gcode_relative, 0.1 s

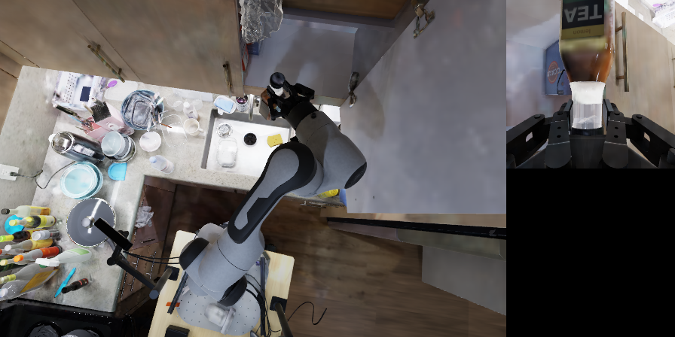R 510 -76 873, 69 63 -35, -67 74 1, 33. Camera 162 -82 1532, 17 4 -99, 21 -98 0

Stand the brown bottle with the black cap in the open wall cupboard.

G91 G1 X13.7 Y-3.0 Z-1.6 A0.0 B0.0 C-3.0 S0.0
